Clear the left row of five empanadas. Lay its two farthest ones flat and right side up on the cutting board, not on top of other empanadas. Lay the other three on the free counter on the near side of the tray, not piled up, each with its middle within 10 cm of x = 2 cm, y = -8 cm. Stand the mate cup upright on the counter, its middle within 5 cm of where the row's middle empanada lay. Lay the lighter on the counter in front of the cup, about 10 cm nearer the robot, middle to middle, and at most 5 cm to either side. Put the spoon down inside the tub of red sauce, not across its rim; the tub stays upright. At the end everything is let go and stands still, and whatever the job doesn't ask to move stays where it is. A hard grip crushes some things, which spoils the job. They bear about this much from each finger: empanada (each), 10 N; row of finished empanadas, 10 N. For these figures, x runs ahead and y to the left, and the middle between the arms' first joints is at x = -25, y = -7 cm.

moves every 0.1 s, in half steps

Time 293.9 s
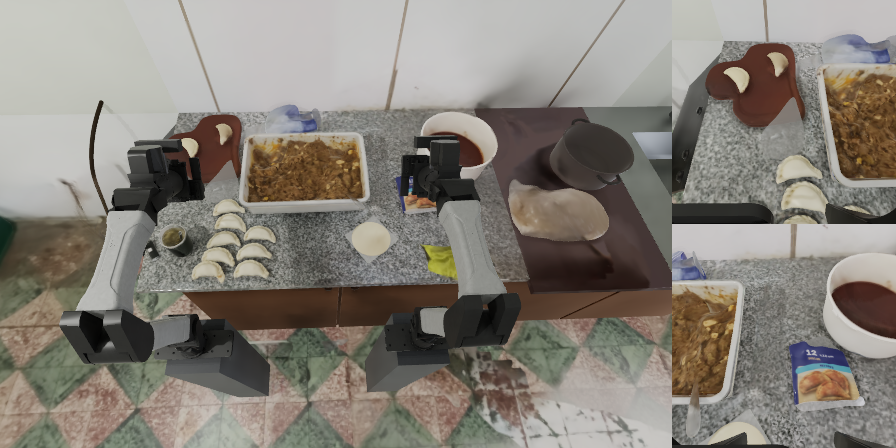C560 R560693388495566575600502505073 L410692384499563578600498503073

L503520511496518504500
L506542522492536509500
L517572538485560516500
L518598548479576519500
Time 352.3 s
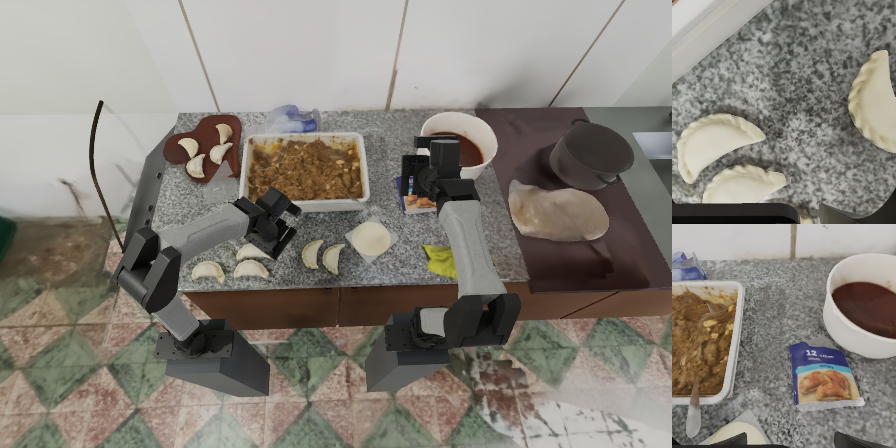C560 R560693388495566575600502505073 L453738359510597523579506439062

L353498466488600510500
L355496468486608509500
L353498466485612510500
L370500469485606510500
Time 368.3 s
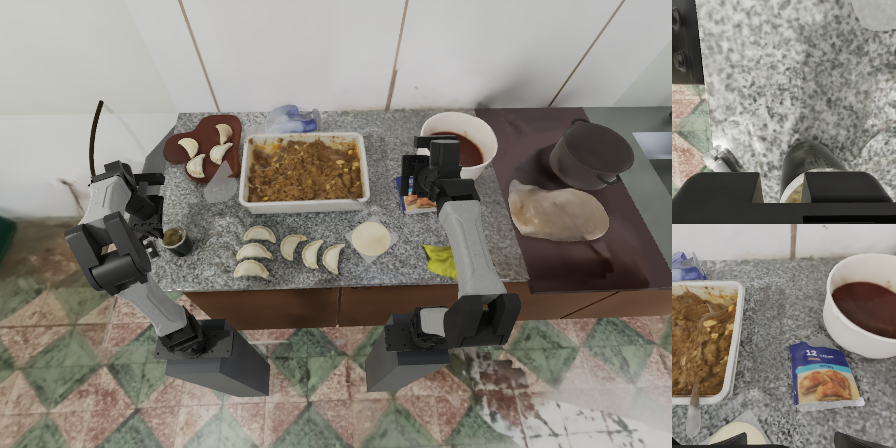C560 R560693388495566575600502505073 L379733369507598517600493501003

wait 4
L500482500
L500462500
L501446499
L500430500
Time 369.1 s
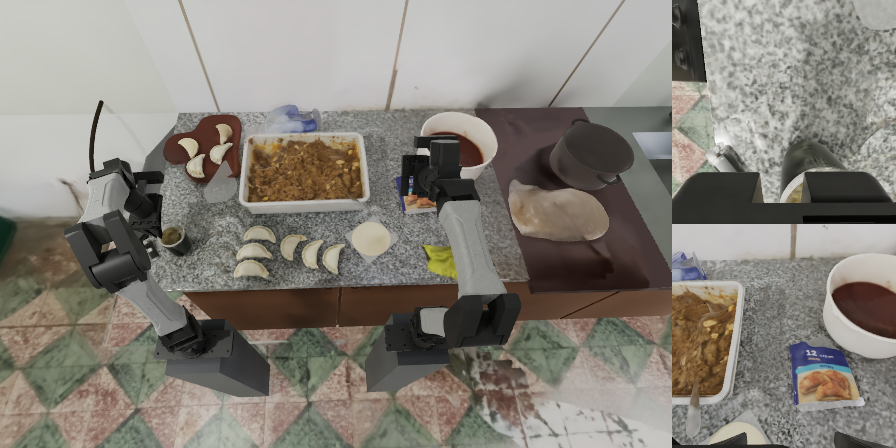C560 R560693388495566575600502505073 L379731369507599514600493502003

L503438500
L504454498
L505470494
L507474493
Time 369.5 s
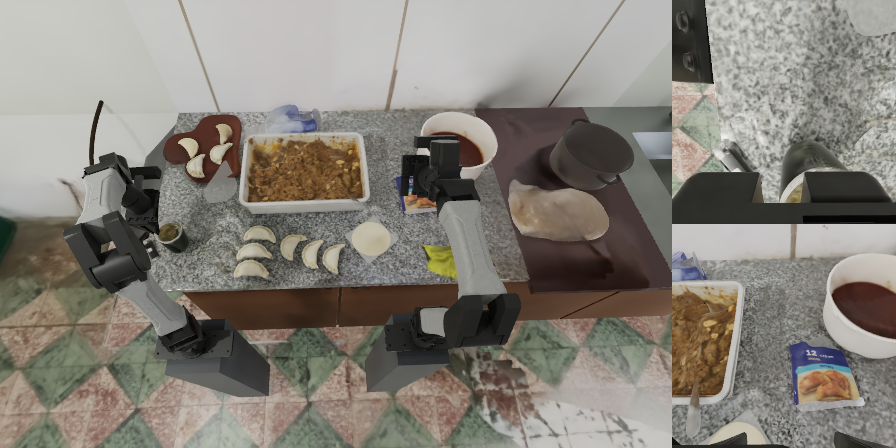C560 R560693388495566575600502505073 L379727369507599514600493502003

L504474498
L503474500507500501497
L502476504507500501497
L502478504507500501497
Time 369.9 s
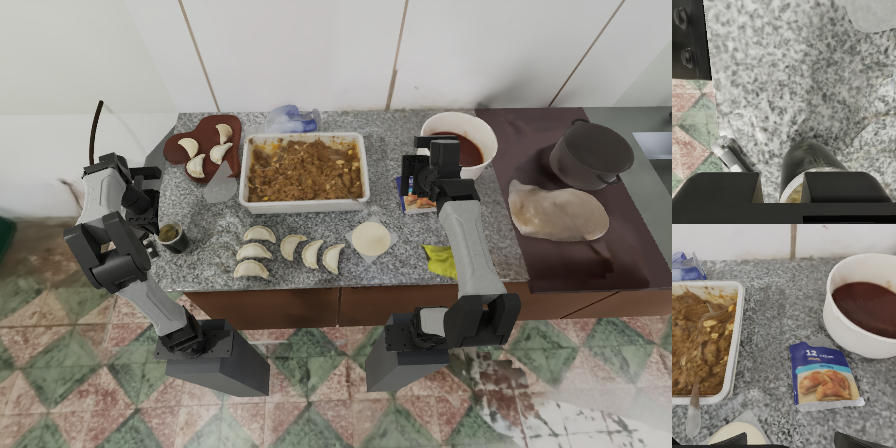C560 R560693388495566575600502505073 L379726369507599513600493502003

L502480504507500501497
L500486503
L501494501
hold
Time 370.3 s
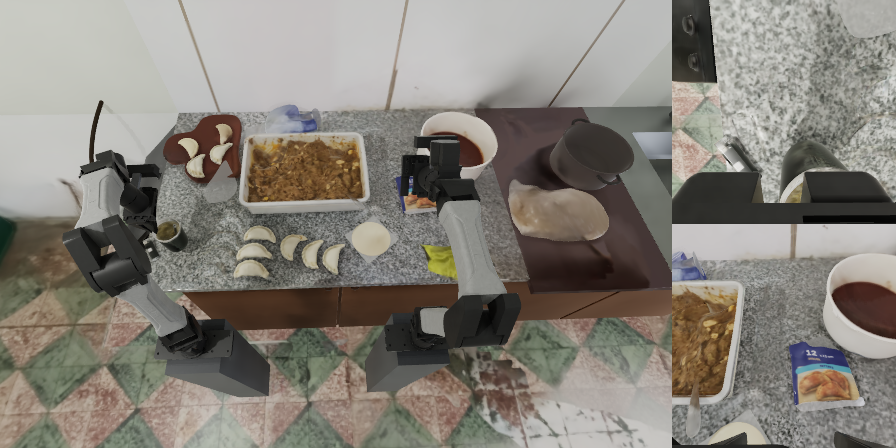C560 R560693388495566575600502505073 L379723369506599516600493501003

hold
hold
hold
hold
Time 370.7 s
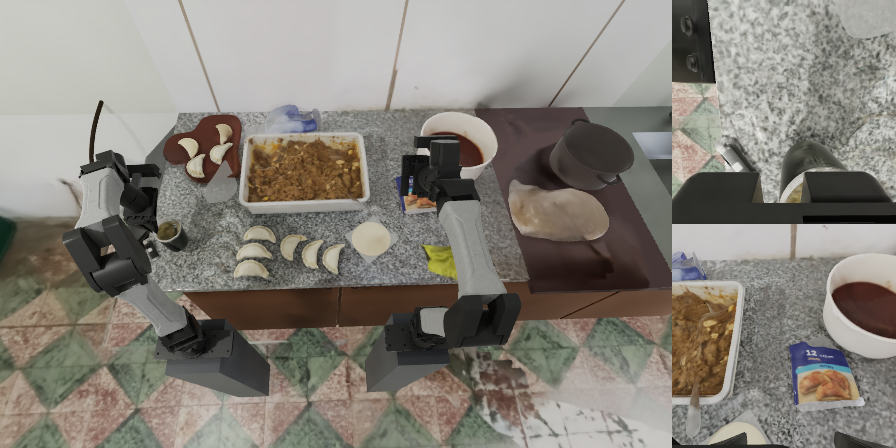C560 R560693388495566575600502505073 L379723369507598516600493501003

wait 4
L527504503500486500497
L553504508500474500497
L581504510499458501497
L596502508499448501497
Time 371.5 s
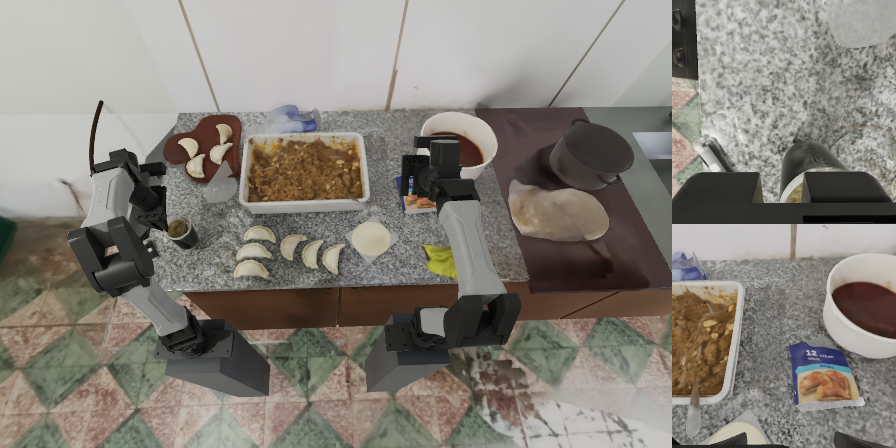C560 R560693388495566575600502505073 L388724371506598516599492512003

L598502507500444503497
L594502508500442503497
L587510510500440506497
L582516512500438506497
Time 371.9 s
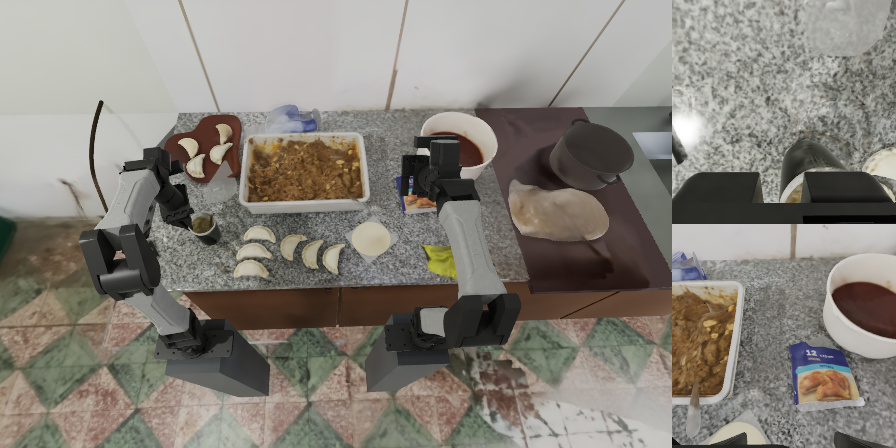C560 R560693388495566575600502505073 L405724372502599516594492534003

L555530508500450506497
L530540506502464504497
L506542505503476506497
L496538507504484504497
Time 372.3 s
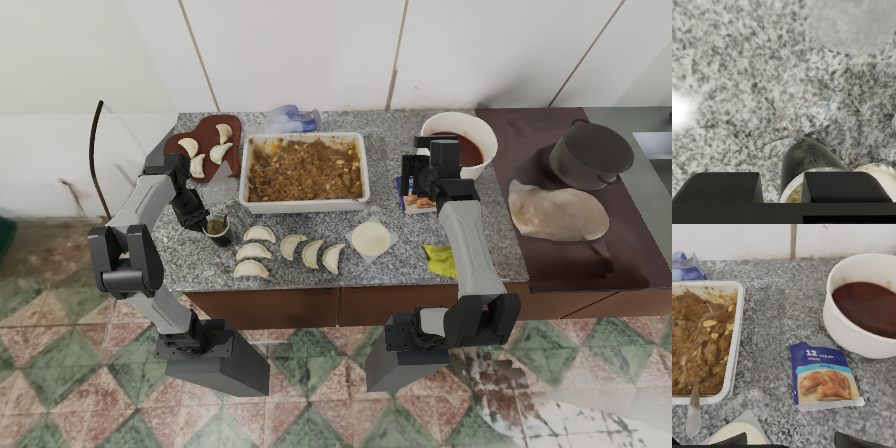C560 R560693388495566575600502505073 L412730372499599515587493548003

L493530510506490505497
L493524510504494504497
L493518507504496504497
L493514504
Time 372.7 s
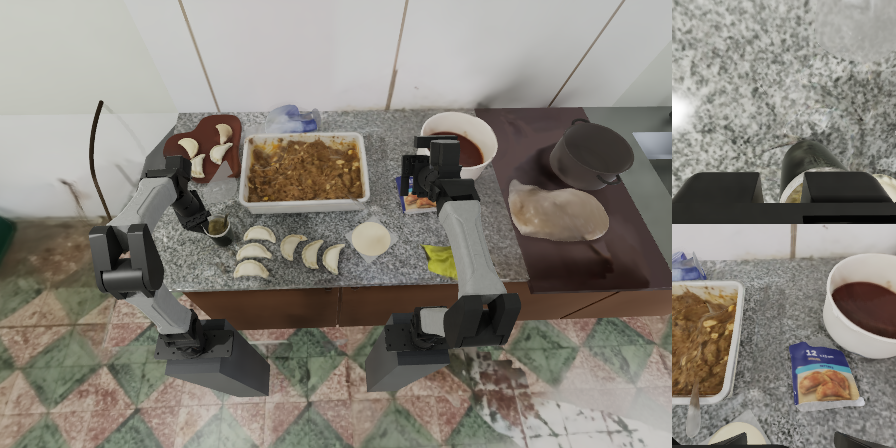C560 R560693388495566575600502505073 L411732373499599517586493551003

L494514500
L493512499
L494510497
L494508497
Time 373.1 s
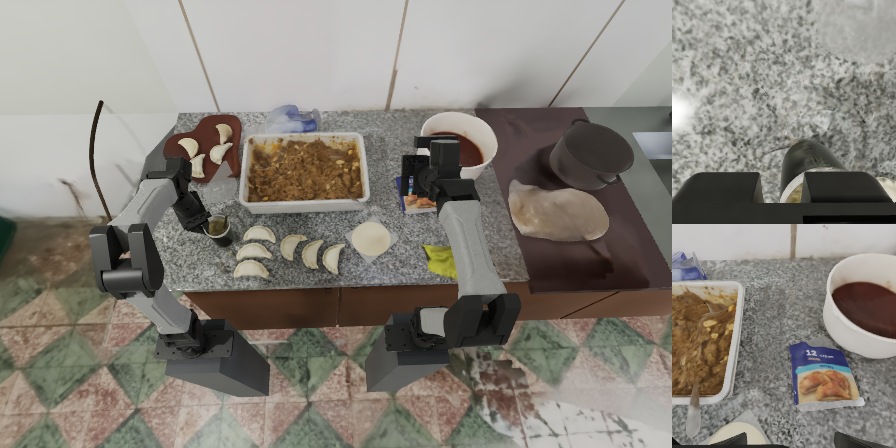C560 R560693388495566575600502505073 L411733373498599517586493551003

L496506499500500503507
L497506500
L499506499499500501514
L497506500499500501509
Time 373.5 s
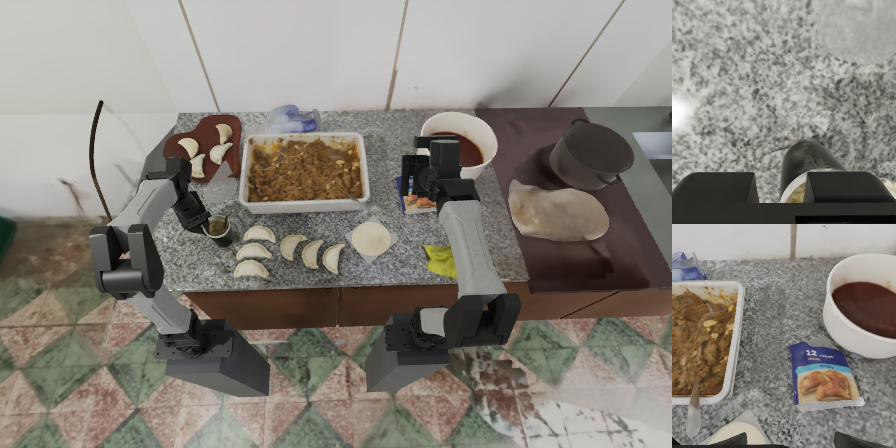C560 R560693388495566575600502505073 L411733373498598518586493551006

L497506500499500501518
L500504497497500500508
L501504496497500500507
L500504494
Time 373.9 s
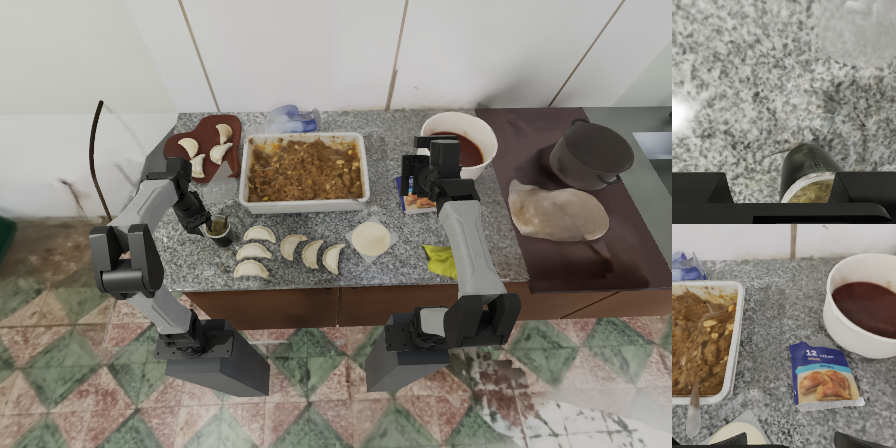C560 R560693388495566575600502505073 L411733373497598518586493551022

L500504494
L501502496
L501502496
L501502496
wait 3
L500472497
L499444499
L476414496500498503505
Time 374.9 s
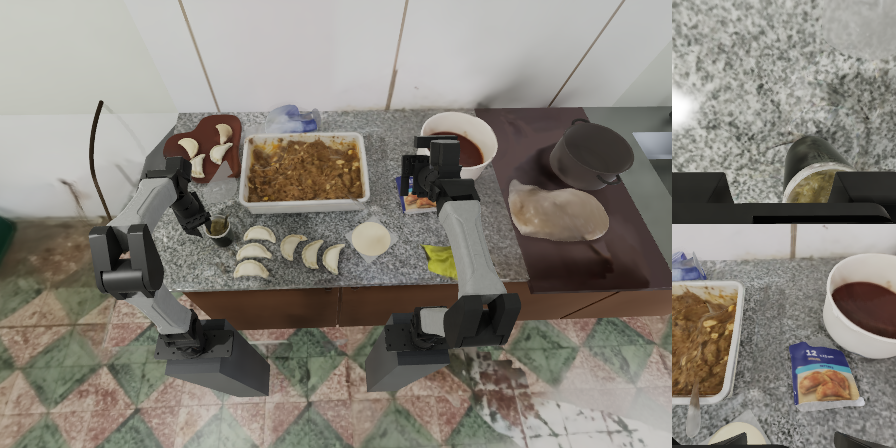C560 R560693388495566575600502505073 L411730372497599515586494551022

L455396496504496504505
L410440476504494507512
L374486456505492510510
L358528446503494511514
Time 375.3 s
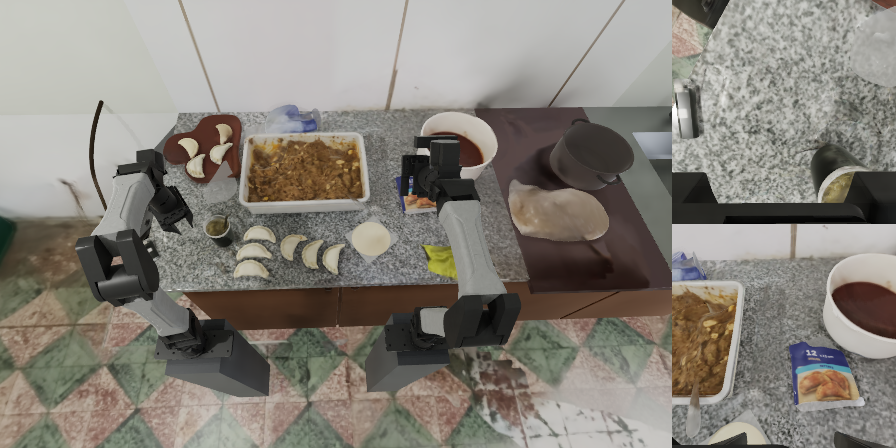C560 R560693388495566575600502505073 L400723371495598517582495557033

L361552452505498513510
L378554475510502515513
L387546492515506517507
L407534506517506516508
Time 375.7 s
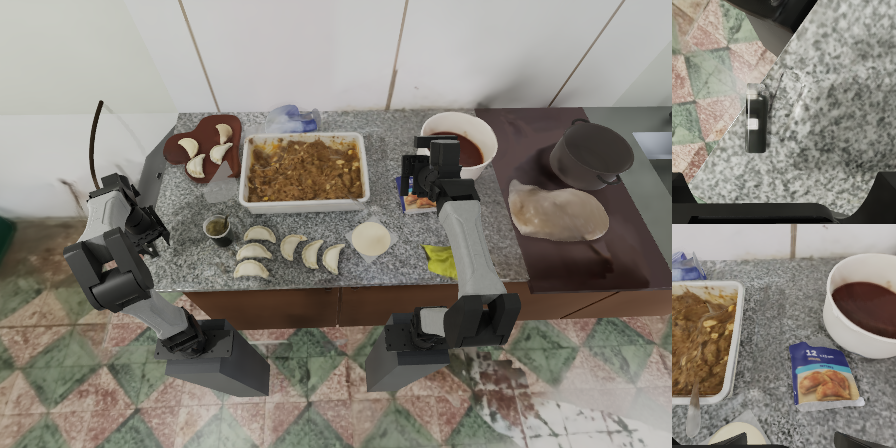C560 R560693388495566575600502505073 L381733360491599512578499563047

L421530511515506514505
L448518514512508511505
L471508516509508508500
L484500517507508507500
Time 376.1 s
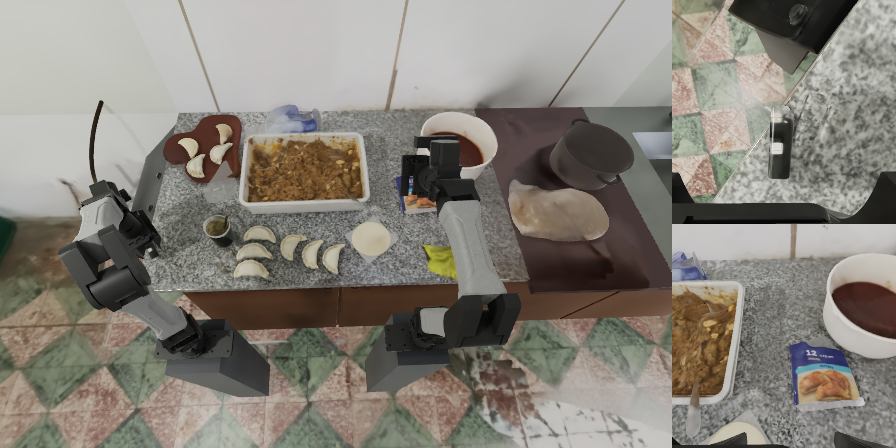C560 R560693388495566575600502505073 L372737359487598516578500563048

L488496513506506505500
L490498510504504504500
L492498509504504504500
L493498507506502503500
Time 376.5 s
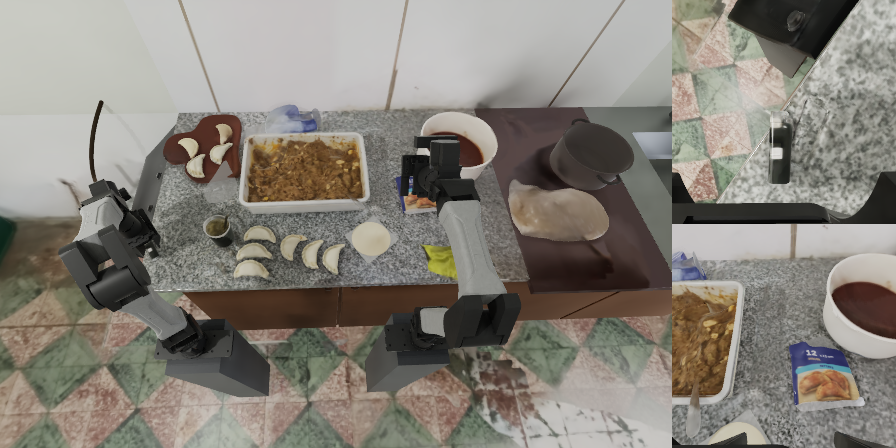C560 R560693388495566575600502505073 L371737360486597517579500561048

L495498506
L497498503
hold
hold
